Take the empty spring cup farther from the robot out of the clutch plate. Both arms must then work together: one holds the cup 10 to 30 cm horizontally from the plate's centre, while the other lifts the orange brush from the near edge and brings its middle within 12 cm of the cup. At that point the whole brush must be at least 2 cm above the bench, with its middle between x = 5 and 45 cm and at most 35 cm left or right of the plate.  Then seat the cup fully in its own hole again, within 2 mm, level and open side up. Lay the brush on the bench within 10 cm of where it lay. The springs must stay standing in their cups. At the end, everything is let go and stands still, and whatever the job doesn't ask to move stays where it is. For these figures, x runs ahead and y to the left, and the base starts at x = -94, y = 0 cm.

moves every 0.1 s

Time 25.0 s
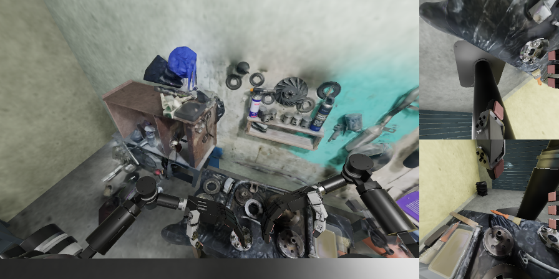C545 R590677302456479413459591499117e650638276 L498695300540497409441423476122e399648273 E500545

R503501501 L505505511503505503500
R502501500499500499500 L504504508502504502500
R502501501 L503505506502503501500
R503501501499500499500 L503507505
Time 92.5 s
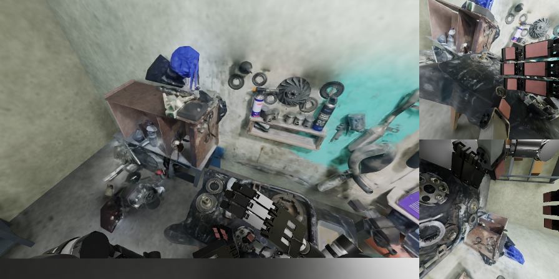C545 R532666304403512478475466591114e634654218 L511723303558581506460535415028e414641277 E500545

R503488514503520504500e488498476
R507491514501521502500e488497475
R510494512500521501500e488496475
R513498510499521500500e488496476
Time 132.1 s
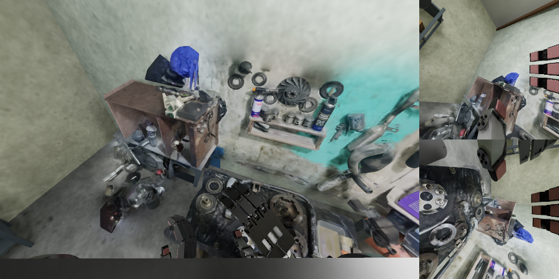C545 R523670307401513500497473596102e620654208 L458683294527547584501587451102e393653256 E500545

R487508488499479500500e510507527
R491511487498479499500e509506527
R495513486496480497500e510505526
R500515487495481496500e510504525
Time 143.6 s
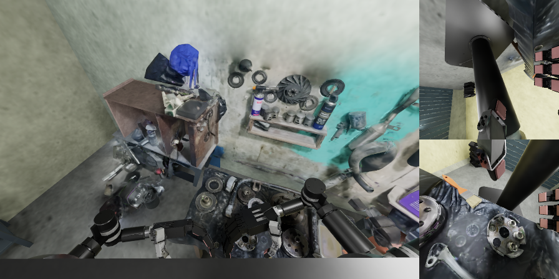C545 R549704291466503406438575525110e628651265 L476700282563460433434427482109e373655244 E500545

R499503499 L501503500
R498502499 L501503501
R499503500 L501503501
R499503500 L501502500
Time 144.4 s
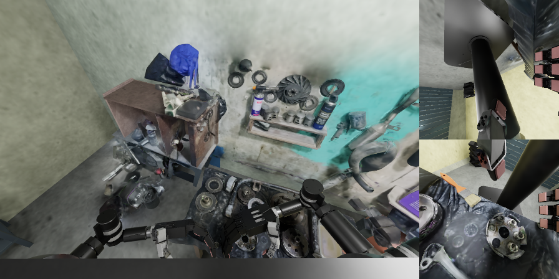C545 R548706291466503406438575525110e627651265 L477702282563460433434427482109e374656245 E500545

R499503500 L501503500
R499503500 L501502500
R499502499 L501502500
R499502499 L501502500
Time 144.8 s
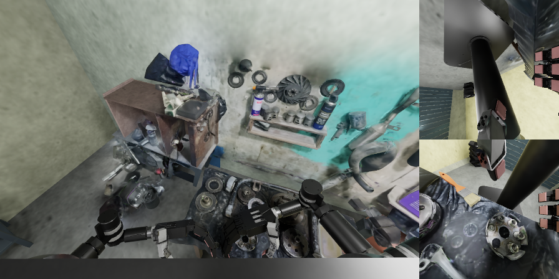C545 R547707291466503406438575525110e627651265 L477703283563460433434427482109e375656246 E500545

hold
hold
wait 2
R502502501 L501503500
R505504502 L502506500499500500500
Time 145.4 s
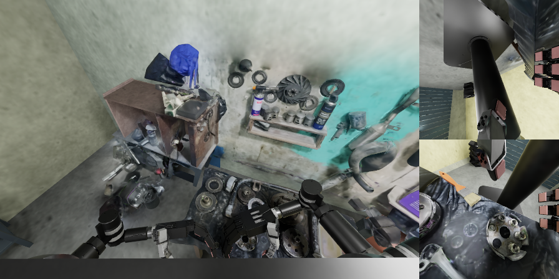C545 R548707291466503406438575525110e627651265 L477704282563459434434427482109e376656246 E500545

R506504502500500499500 L502507500
R506504502 L502506501
R504503501 L502503501
R503502501 L502502500
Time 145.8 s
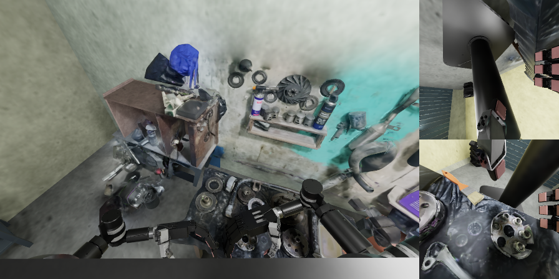C545 R550709291466503406439575525110e627650266 L478706283563459434434427482109e378656247 E500545

R504503501 L501503500
R504503501 L501503500
R502502501 L503501501
L504500501
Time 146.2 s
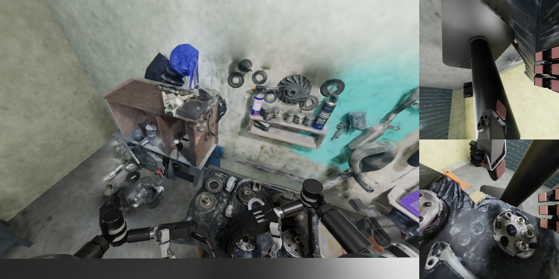C545 R551709292466503406439575525110e628650266 L479706283563459434434427482109e379656248 E500545

L503501501
R500501500 L503501501
R500502500 L503501501
L502501501
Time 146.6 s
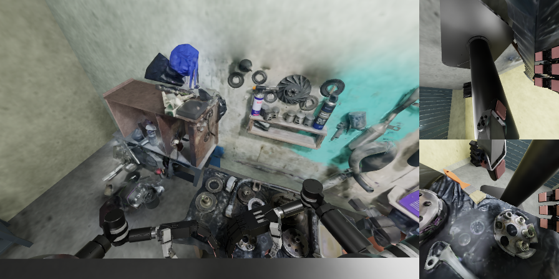C545 R551710292466503406439575525110e628650266 L480706283563459434434427482109e380656248 E500545

R499501500 L502500501
L502500501
L502501501
R500502500 L502501501
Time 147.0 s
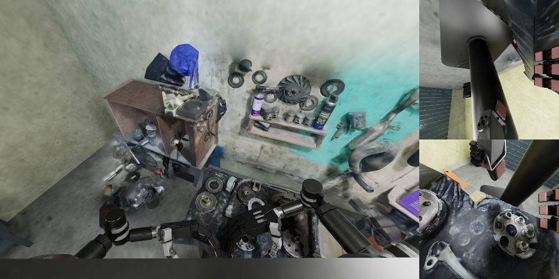C545 R551710292466503406439575525110e627650266 L481706284563459434434427482109e380656249 E500545

L502500501
L502501501
L502501501
R500501499 L502500500
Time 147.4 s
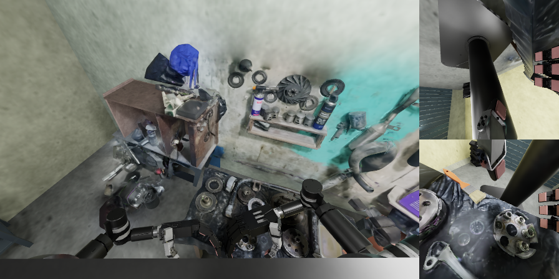C545 R551710292466503406439575525110e627650266 L482706284563459434434427482109e381656249 E500545

R500502499 L503500500
L503501501
L502501501
hold
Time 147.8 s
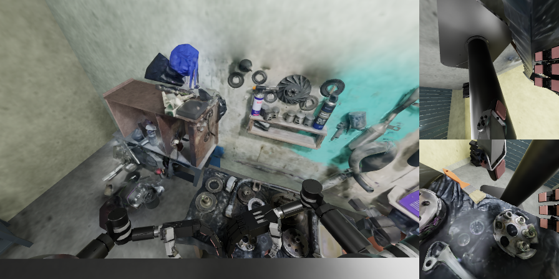C545 R551710291466503406439575525110e627650266 L483706284563459434434427482109e382656250 E500545

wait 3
R499501500
R498501500 L500501500
R498501500 L500502500
R498501499
R499501499
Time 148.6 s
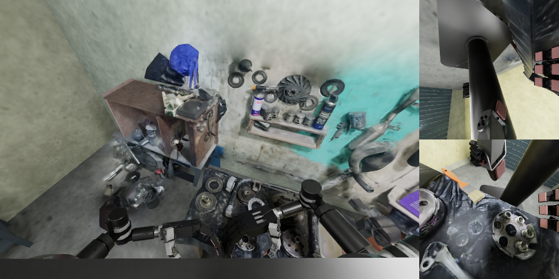C545 R550710291466503406439575525109e627650266 L483707284563459434434427482109e382656250 E500545

hold
hold
hold
L501501499
L502501499
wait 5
R500501500500501500505 L500501499499499500505
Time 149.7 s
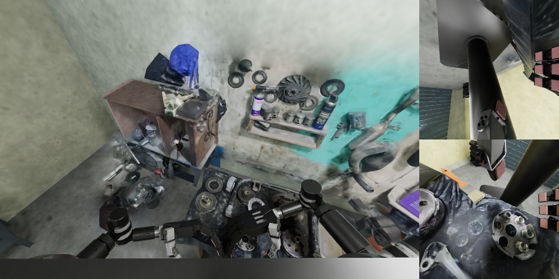C545 R550710291466503406439575525111e627650266 L484707284563459434434427483110e382656250 E500545

R500501500500501500505 L500501499499499500505
hold
hold
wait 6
R500499501 L500499501
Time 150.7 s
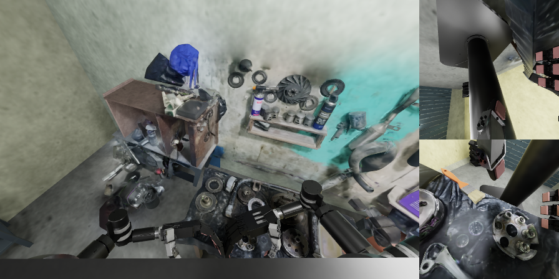C545 R550711291465503406439575525114e627650266 L484707284563458435434427483112e382656249 E500545

R500498501 L500498501
R501497500 L501498501
R503497501 L503497501
R503499501 L503499500
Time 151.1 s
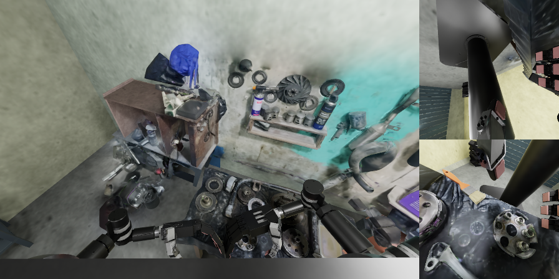C545 R551710291465503406439575525114e628650265 L484706284563458435434427483113e382656249 E500545

R502500500 L502500500
R502499501 L502500501
R502499501 L503500501
R502500501 L503499501
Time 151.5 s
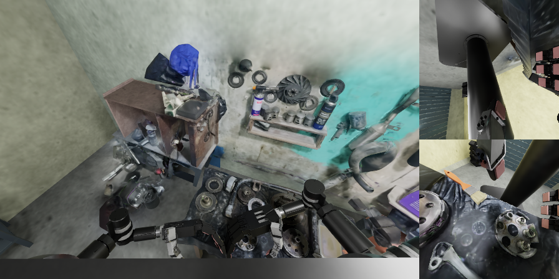C545 R552709292465503406439575525114e629650265 L485705284563458435434427483113e382656249 E500545

R502500501 L502500501
R502499501 L502500500
hold
hold
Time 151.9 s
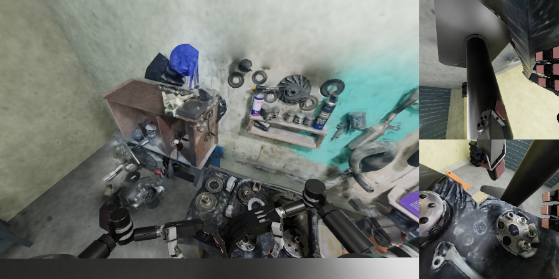C545 R553709292465503406439575525114e629650266 L486705284563458435434427483113e383656249 E500545

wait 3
R501498500 L502498501
R502495501 L503495501
R504493501 L505493500
R506491502500499500500 L507492500
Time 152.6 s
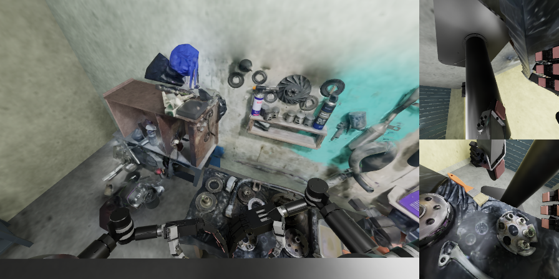C545 R554706292466503406439575525114e631650265 L488703285563458435434427483113e383656249 E500545

R508492503 L509492501
R510492503 L511493501501499500500
R506495502 L507496500
R507498502501499500500 L507498500
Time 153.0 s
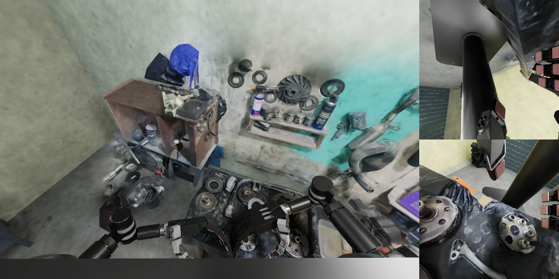C545 R558704293467504406439575524114e633649266 L491700285564459435434427481113e384656248 E500545

R511497503 L511498501501500499500
R512496504 L512498502
R512498504501499499500 L513498502500499500500
R512499504 L514499501
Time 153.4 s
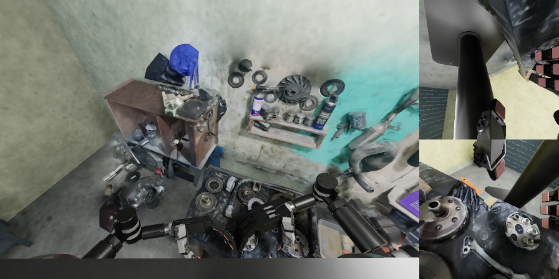C545 R563703294468505405439576524114e636648267 L497699285564459435434427480113e387656249 E500545

R513499504 L513500501500499499500
R509499503 L510500501
R509499503500499500500 L510500501
R512500504 L513500501501499500500
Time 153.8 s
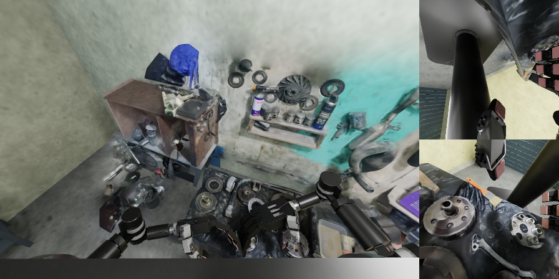C545 R567702295469505405439576524114e637647268 L501699286564459436434428480113e391656249 E500545

R513500504501499500500 L514500501
R511500503 L511500501
R509500503 L510501501500499499500
R509500503 L511501501
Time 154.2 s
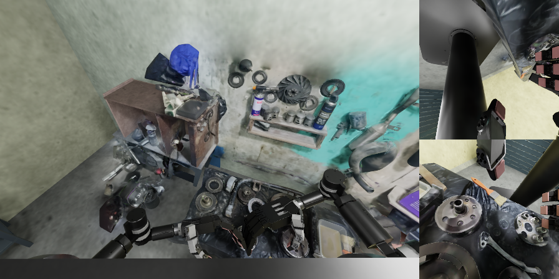C545 R573702297470506405439576524114e639646269 L507700286565459436434428478113e395656250 E500545

R509500503500499500500 L510500501
R509500503 L509500501501499500500
R507500503 L508501501
R506500502501500499500 L507501501
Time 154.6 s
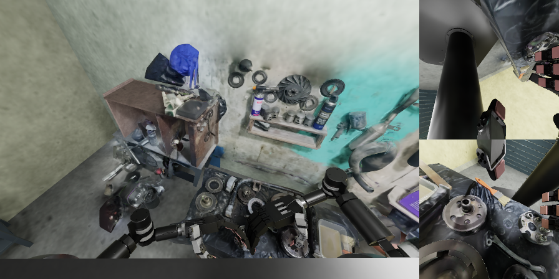C545 R577702298471506405439576524114e641645271 L510700287566459437434429477113e398655250 E500545

R506500502 L507500501
R506501502 L506500501
R505501502 L506501501
R504500502 L505501500
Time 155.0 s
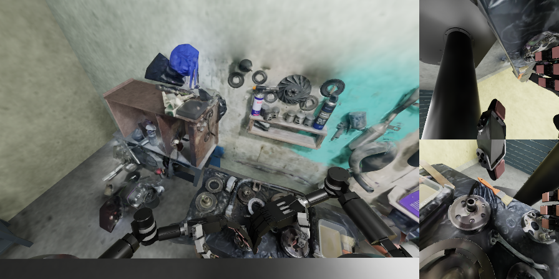C545 R579702298471507405440576524114e642644271 L513700287566460437434429477113e400655251 E500545

R504500502500499500500 L504500500
R503500501 L504500501500499499500
R502500501 L504500501
R503501501 L503500500
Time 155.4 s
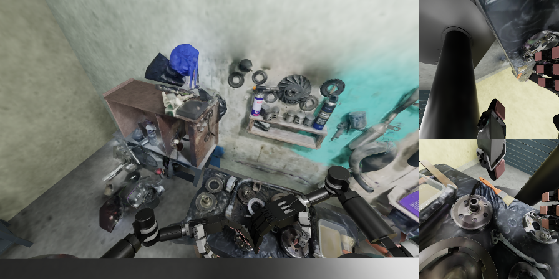C545 R580702299472507404440576523114e642644272 L514701287566459437434429476113e401655251 E500545

R503501501 L503501500
R502500501 L503501501
R502500501 L503500501
R502501501 L503500500
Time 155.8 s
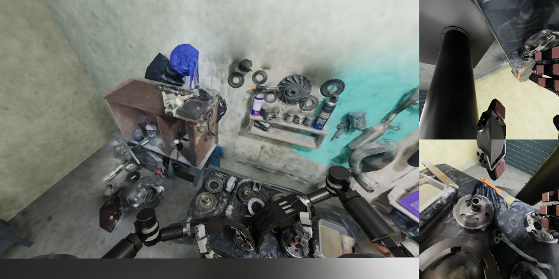C545 R582703299472507404440576523114e642644272 L516701287566459437434429476113e403654252 E500545

R502500501 L502500500
R502500501 L502500501
R502501501 L503501501
L502501500
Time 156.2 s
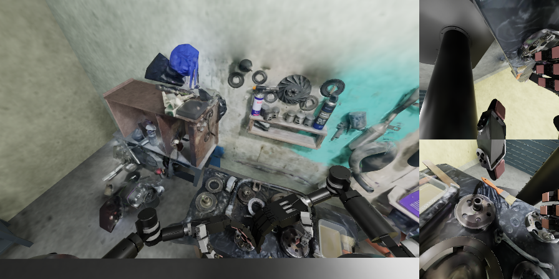C545 R582703299472507404440576523114e642643272 L516701287566459437434429476113e403654252 E500545

R501500501 L502500500
R501500501 L502501500
R502501501501499500500 L502501500
R502501501 L503500500501499500500
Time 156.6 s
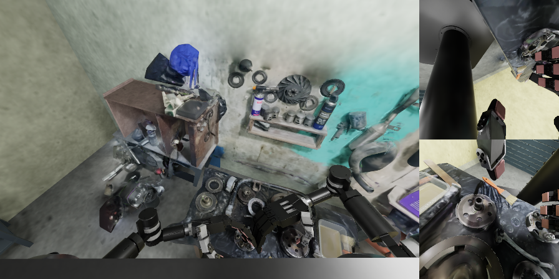C545 R583703300472508404439576523114e643643273 L517701287566459437434429476113e404654253 E500545

L502500501
hold
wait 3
R500502501 L500502500
R501503501 L500504500
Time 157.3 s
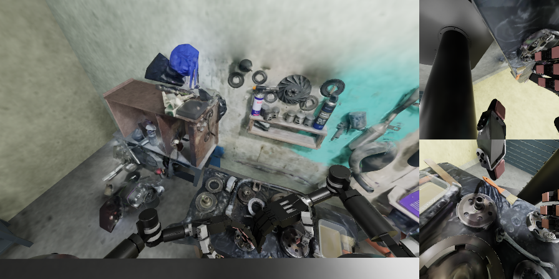C545 R583704300473508404439576523114e642643273 L518702287567460437434429475113e405654252 E500545

R500502501 L501504501
R500502501 L501503501500500499500
R500503500500499499500 L500503500
R500503500 L500503500
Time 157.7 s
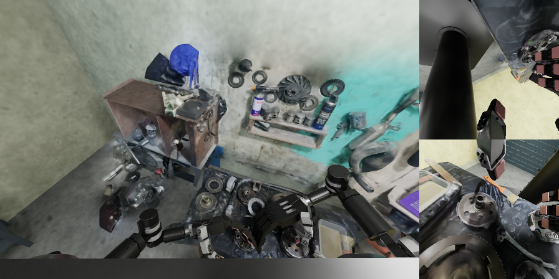C545 R584705300473508404440577523114e642643274 L518703287566459437433430475113e406653253 E500545

R500502501 L501502501
R500502501 L501502501500499499500
L500502500
R500502500 L500502500
